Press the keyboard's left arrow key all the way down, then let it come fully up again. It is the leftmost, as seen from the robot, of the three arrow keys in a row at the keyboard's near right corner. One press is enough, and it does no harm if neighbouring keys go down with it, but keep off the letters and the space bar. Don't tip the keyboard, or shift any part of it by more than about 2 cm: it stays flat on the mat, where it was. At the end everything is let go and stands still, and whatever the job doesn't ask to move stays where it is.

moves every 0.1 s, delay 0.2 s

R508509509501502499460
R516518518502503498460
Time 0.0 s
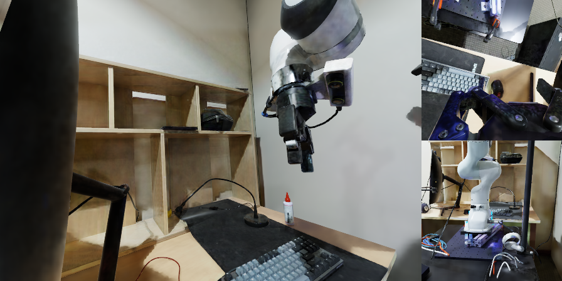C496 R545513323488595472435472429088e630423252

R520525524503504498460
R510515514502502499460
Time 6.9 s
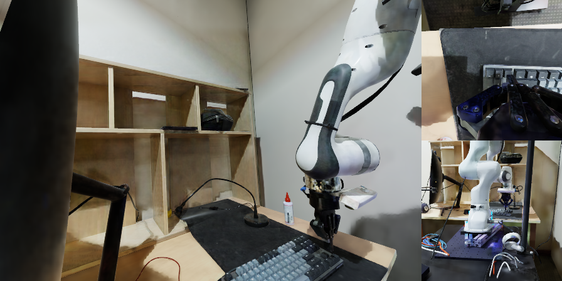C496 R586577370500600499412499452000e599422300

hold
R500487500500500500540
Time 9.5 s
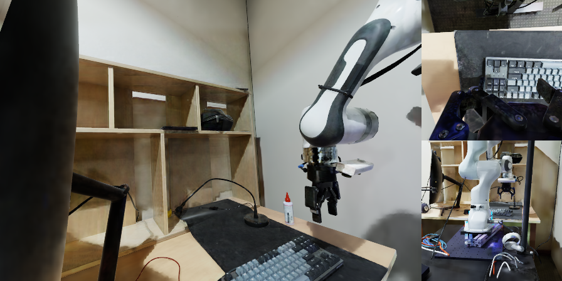C496 R586557370500600499412499452087e610418282

hold
hold
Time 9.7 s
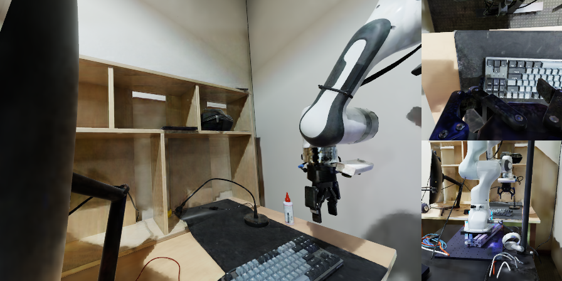C496 R586557370500600499412499452087e610418282

done
